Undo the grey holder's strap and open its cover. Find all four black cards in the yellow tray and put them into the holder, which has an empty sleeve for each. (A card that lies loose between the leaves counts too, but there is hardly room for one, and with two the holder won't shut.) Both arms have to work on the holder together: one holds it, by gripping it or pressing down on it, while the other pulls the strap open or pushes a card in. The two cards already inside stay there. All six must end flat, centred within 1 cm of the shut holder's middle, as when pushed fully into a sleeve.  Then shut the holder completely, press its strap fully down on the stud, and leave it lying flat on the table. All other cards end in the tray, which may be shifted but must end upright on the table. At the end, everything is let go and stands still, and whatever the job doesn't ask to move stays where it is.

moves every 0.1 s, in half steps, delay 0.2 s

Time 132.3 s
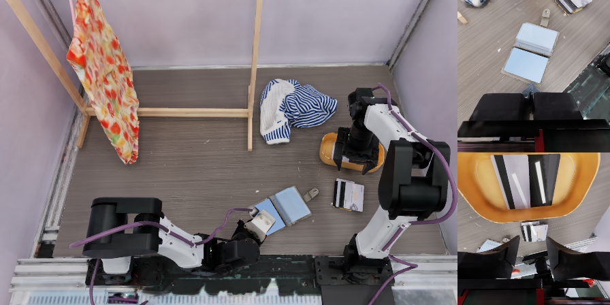C560 R588725366513599503596489473062 L520738321559549564573502432000

R483484567498496522500 L518490506
R485486567502498520500 L516492506
R485484547500498516500 L510494503
R483490532501498514500 L504498502
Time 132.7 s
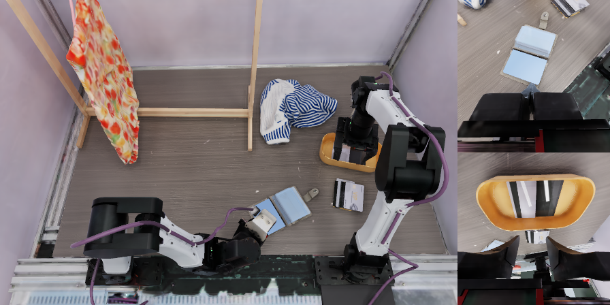C560 R588725372507600501596494474062 L521737321559548564573501432000

R483494526501498512500
R485498529501498510500
R487500531501498508500
R489498533503498508500
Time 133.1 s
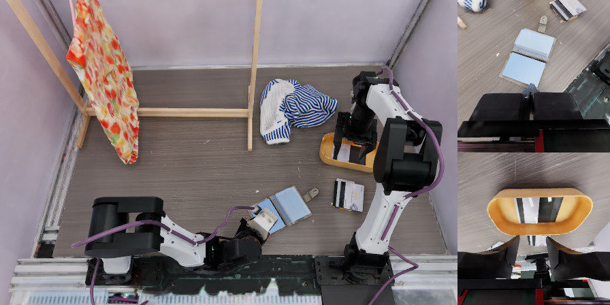C560 R588726376503600500597497475062 L522736322560547564573500432000

R489496533505498509500
R489496533505500509500
R489494533505500509500
R487492531505500509500
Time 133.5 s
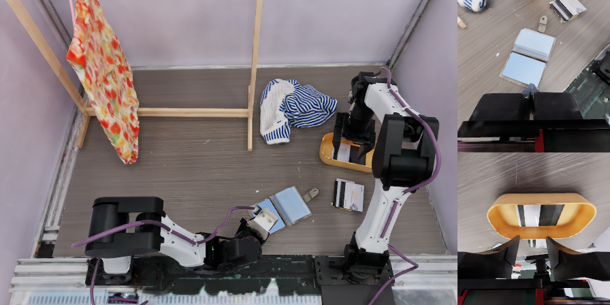C560 R588729377502600498597497476062 L522736322560547564573500432000

R487488529505500507500
R487486525507500507500
R487484525507500507500
R488484523505500507500
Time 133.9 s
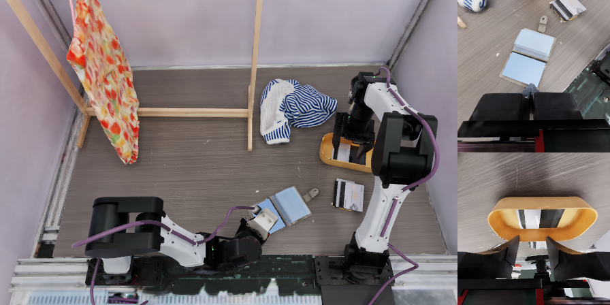C560 R588730378502600497597498476062 L522736322560547564573500432000

R488484523505500507500
R490486519506500505500
R491494507
R492500499
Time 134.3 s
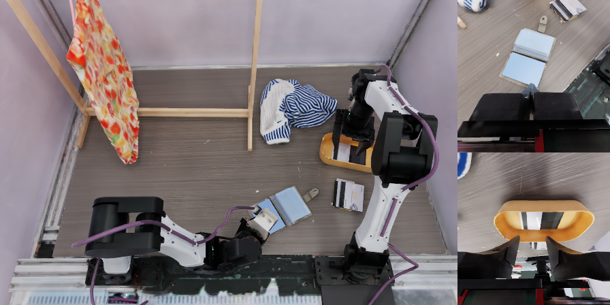C560 R587728381500600501597500475062 L522736322560547564573500432000

R494500497
R496500498
hold
hold
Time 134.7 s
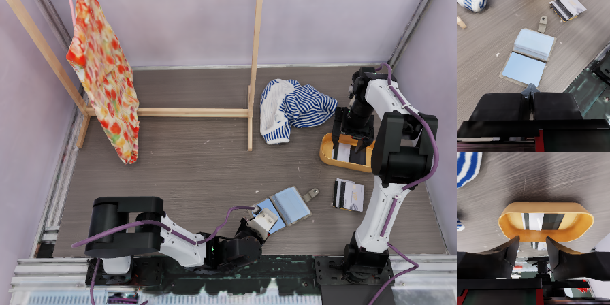C560 R587728382499600501597501475062 L522736322560547564573500432000

hold
R498518500
R498534500498502498500
R498544498
R496548496498504496500
R495548493
R495542493
R496538496
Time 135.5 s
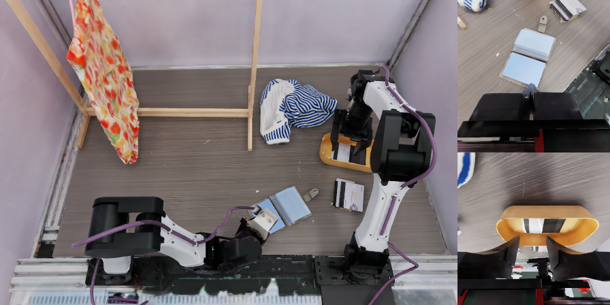C560 R587732382499600500597501474062 L522736322560547564573500432000

R497536494500502496500
R497536492
R497536492
R499534492
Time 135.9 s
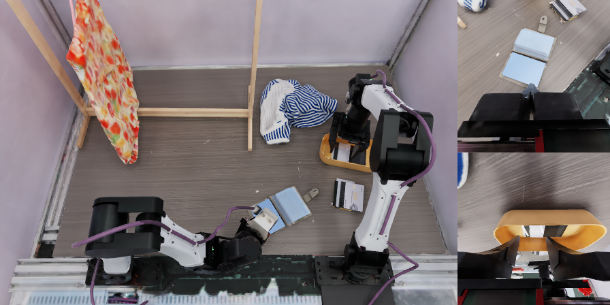C560 R586735382499600501596501474062 L522736322560547564573500432000

R499528492
R499522492
R499518490
R499518490
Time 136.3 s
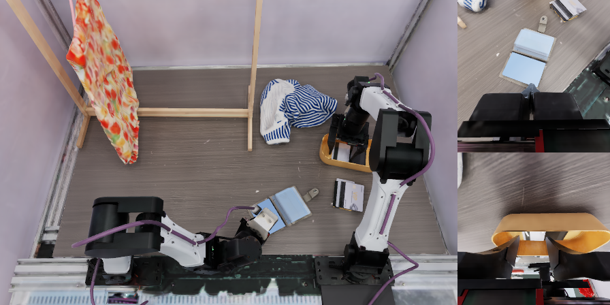C560 R586737383499600501596501473062 L522736322560547564573500432000

R499514490
R501508494
hold
hold
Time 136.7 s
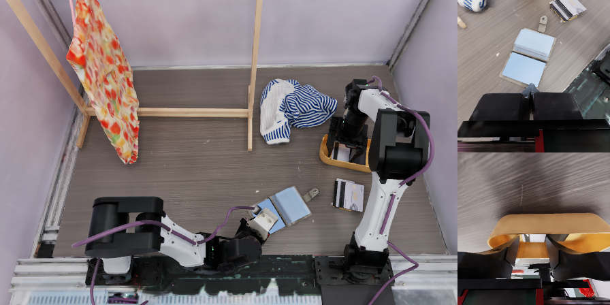C560 R586739381500600500596500473062 L522736322560547564573500432000

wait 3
R502502500498500498500
R502502500498500498488
R502502500498500498488
R500502500500500500491
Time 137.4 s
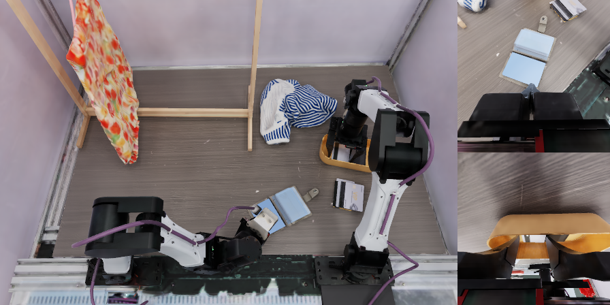C560 R586740381501600500596499473059 L522736322560547564573500432000

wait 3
R498496502502500500507
R498492504
R498490504
R498488502
R498486502
R498484500500500500500
R498484500
R498484500
R498484502
R498484502
R498484502
R498484504
R497486506
R499486506
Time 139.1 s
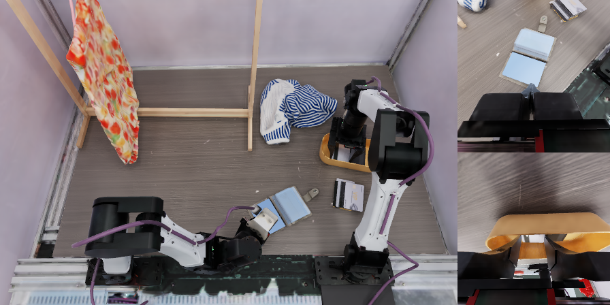C560 R586739381502600499596498473053 L522736322560548564573500432000

R501488506
R502492504
R502494504
R502494504
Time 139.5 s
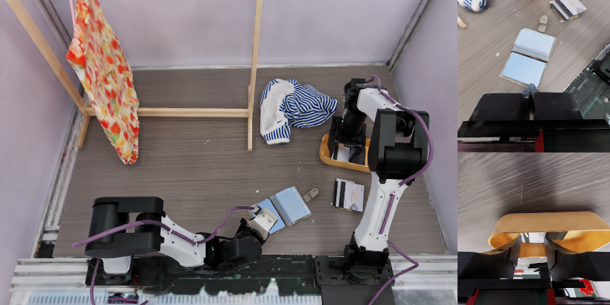C560 R586738381502600499596498473053 L522736322560548564573500432000

R502494504
R502494504
R502494502
R502494502
R502496502
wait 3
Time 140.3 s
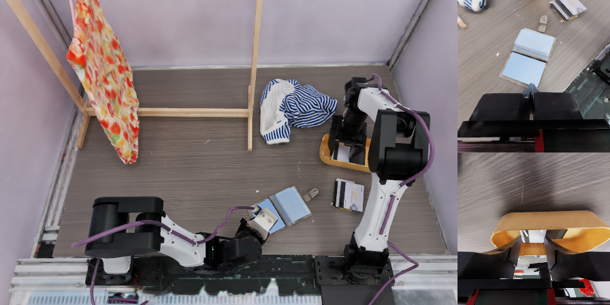C560 R586737381502600500596498473053 L522736322560548564573500432000

hold
R494502501500500502500
R488502503500500504500
R488502503
R481502504
R476504504499500508500
R476504504499500508500
R480506502499500506500
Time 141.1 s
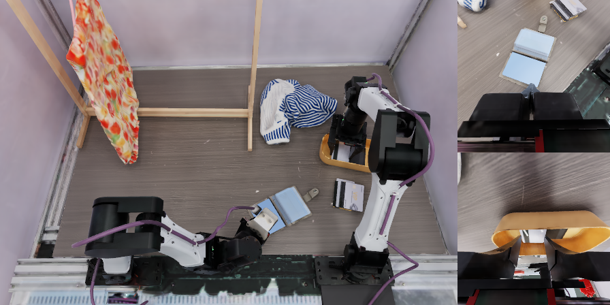C560 R586737382502600501596499473053 L522736322560548564573500432000

R484506500
R486512501
R488518499
R488520499
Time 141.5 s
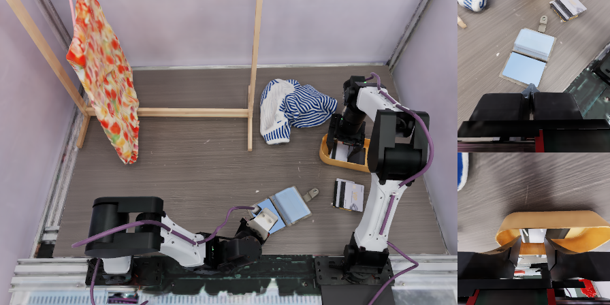C560 R584737382501600501596499472053 L522736322560548564573500432000

R488520497
R488518497
R488518497
R488518497
R488518497
R490518497
R492518495
R497518494
R499518492
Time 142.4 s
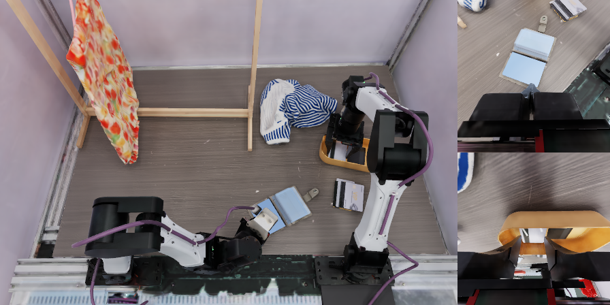C560 R583737383500600502596501473053 L522736322560548564573500432000

R499514492
R499508490
R501502492
R501500494
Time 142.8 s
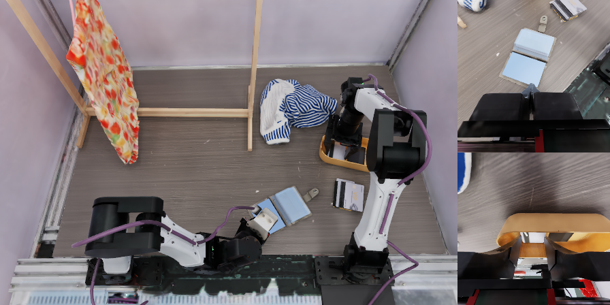C560 R583739383499600501596501473053 L522736322560548564573500432000

R500498496
hold
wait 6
R500498498500500500514
R500498500500500500513
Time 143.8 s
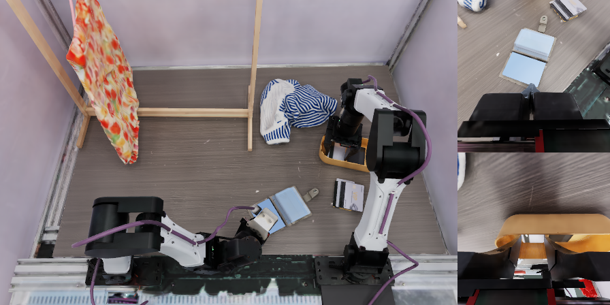C560 R583739382499600501596501473053 L522736322560548564573500432000

R500498500500500500511
hold
hold
hold
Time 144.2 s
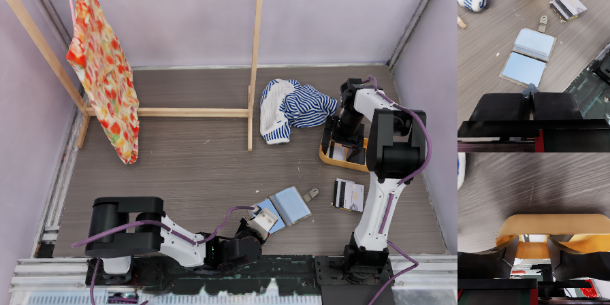C560 R583739382499600501596501473066 L522736322560548564573500432000

R501480508506500501500
R501464514512500501500
R519456506512498501500
R538452498512498499500
R554456487506496501500
R563468478
R561480476498496500500
R542486482
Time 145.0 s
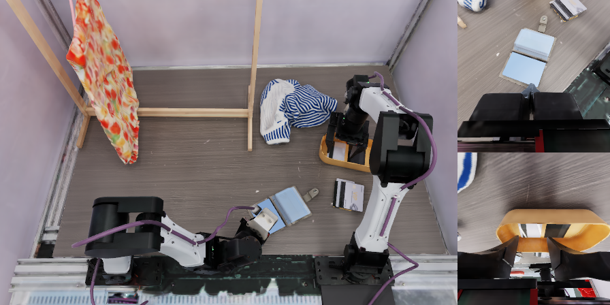C560 R587734382499600504596502473066 L522736322560548564573500432000

R532484485
R529484487500494500500
R531482487
R533482487
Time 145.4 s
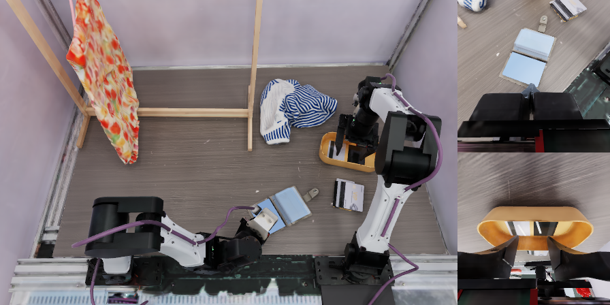C560 R591734380499600502597502474066 L522736322560548564573500432000

R531482489
R529482491502498500500
R527482491
R525482492
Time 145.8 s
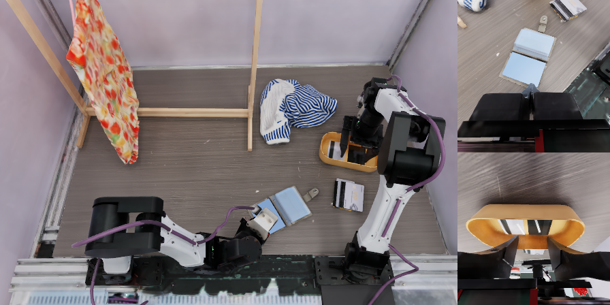C560 R595734378499600501597501474066 L522736322560548564573500432000

R520484496
R516484498
R512484499
R512484501
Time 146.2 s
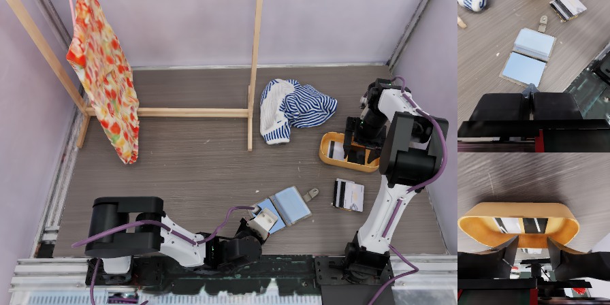C560 R597734377499600499597501475066 L522736322560548564573500432000

R512484501
R512484501
R510484501
R506488501
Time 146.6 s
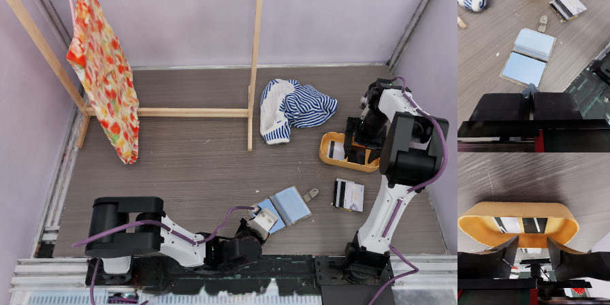C560 R597734377498600500597501475066 L522736322560548564573500432000

R502494502
hold
hold
hold
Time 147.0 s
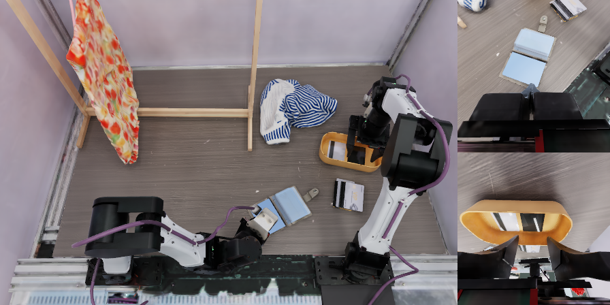C560 R598732377499600502597502475066 L522736322560548564573500432000

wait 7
R498516500498500500496
R496526498
R496534496
R495538493
R495540493
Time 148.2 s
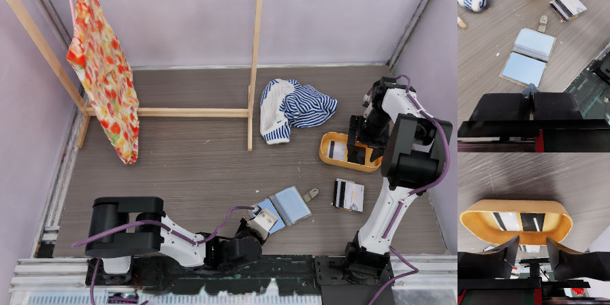C560 R598732377499600502597502475063 L522736322560548564573500432000

R494540495
R494540495
R494536495
R494538495
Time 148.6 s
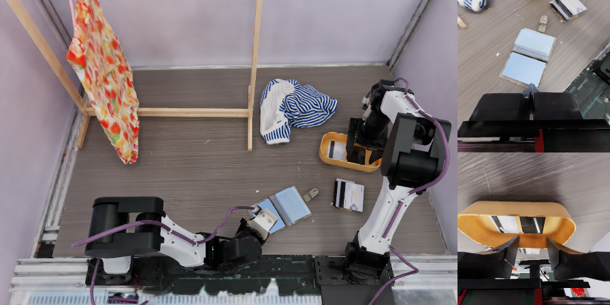C560 R598735376498600501597502475063 L522736322560548564573500432000

R496538496
R496534496
R496530496
R496524496
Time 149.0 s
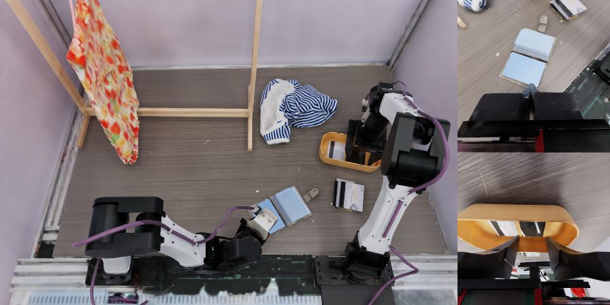C560 R598737376498600501597502475063 L522736322560548564573500432000

R496522496
R496522496
R495522493
R497520494
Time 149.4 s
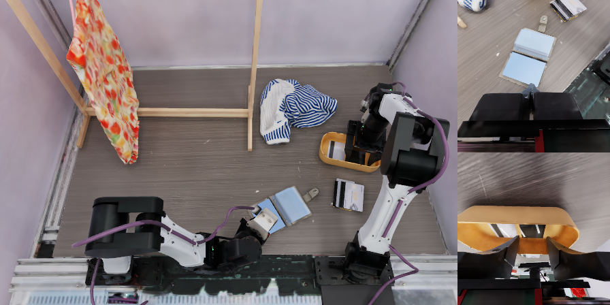C560 R598738376499600502597502475063 L522736322560548564573500432000

R498512496
R498504500
R498504500
R498504500
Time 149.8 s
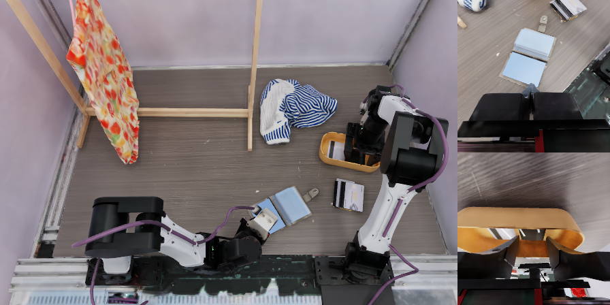C560 R598740375498600500597502475063 L522736322560548564573500432000

R498504500
R498504500
R498504500
R498504500
R498504500
R498504500
hold
R498504500500502500488
R500504500500502500488
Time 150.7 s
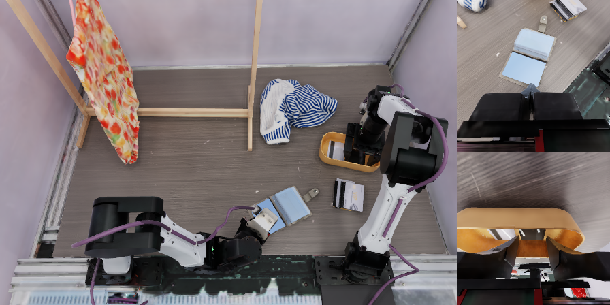C560 R598740375499600500597501475063 L522736322560548564573500432000

R498504500500502502491
R496500500
hold
hold
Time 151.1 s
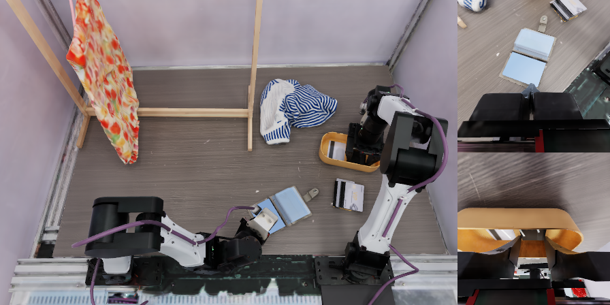C560 R598740375500600500597500475054 L522736322560548564573500432000

R498492502502500502500
R497486506506500501500
R498476504504500502500
R500466502502500502500
R500448502
R500428500
R500406504
R501386506
R503396508506500499500
R503412506506500499500
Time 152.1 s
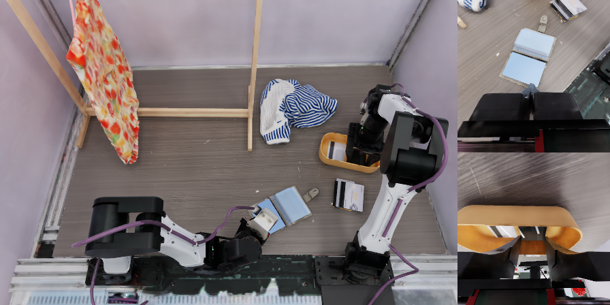C560 R598737375498600498597501475053 L522736322560548564573500432000

R504430502506500499500
R502440502506500499500
R503442506508500499500
R505444509510500499500
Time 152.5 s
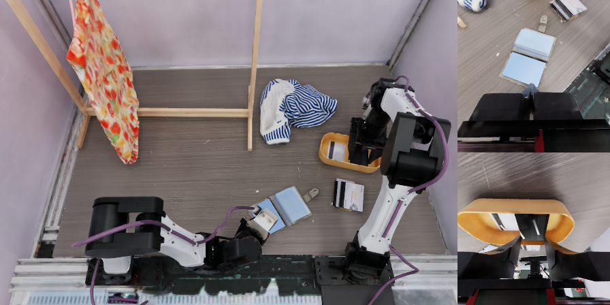C560 R597732375498600497597501475053 L522736322560548564573500432000

R505448511510500497500
R503462506508500499500
R504482500
R502502496
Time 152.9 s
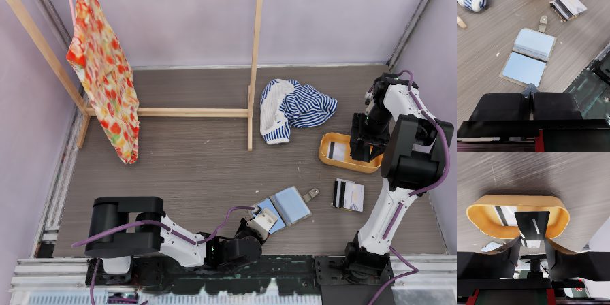C560 R598726376499600501597501475053 L522736322560548564573500432000

R500510496
R500510500
R500510500
R500510500
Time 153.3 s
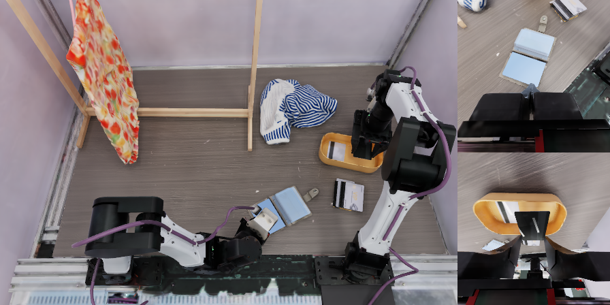C560 R598724376499600502597502475053 L522736322560548564573500432000

R500510500
R500510500
R500510498
R500508498
R500506498
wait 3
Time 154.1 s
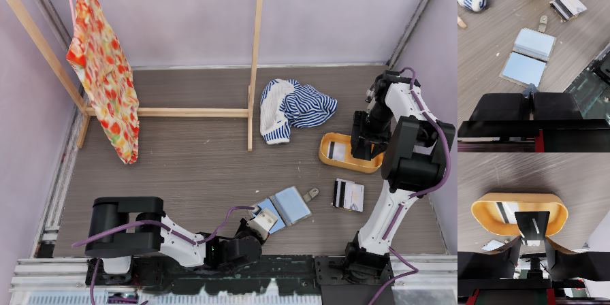C560 R597725376498600501597502475053 L522736322560548564573500432000

hold
R476496481498496500500 L500502500
R451490465498490502500 L500506500
R431486449498486502500 L500508502
R415474441500484502500 L500510502
R415462447506486503500 L502512504
R419462450506488503500 L502512504
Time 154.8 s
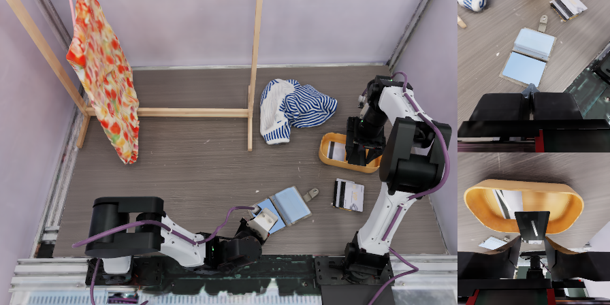C560 R592726371497600496598502480053 L522737322560548564573500432000

R421474444504490502500 L502508504
R420484440500490502500 L502508502
R418488435498490504500 L500508502
R418492437500492504500 L496512500
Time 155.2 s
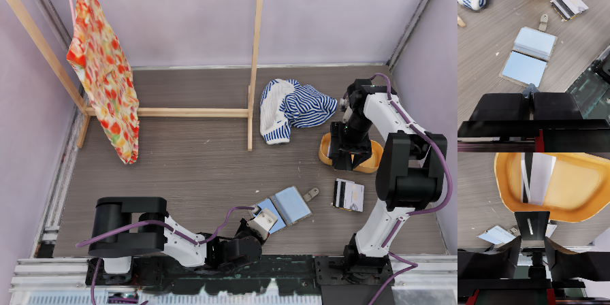C560 R578722363497600498600503491053 L522737322560547565573500432000

R420496438500492504500 L492516499
R420498436500492504500 L490520499
R444498456 L490520499
R444500456500498502500 L486524499
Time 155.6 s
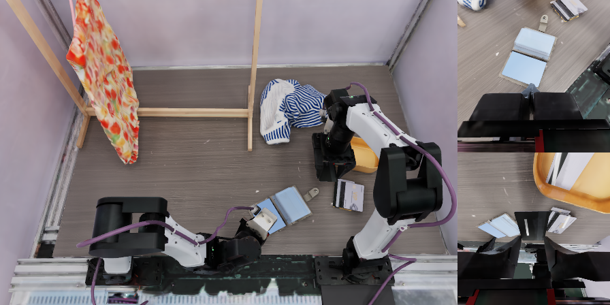C560 R567722355496600496600504499053 L522737322560547565573499432000

R442502454500498502500 L484528498
R429506445500494502500 L480530498499500506500
R442502456502496504500 L480530498499500508500
R442502460504496504500 L480530498499500510500
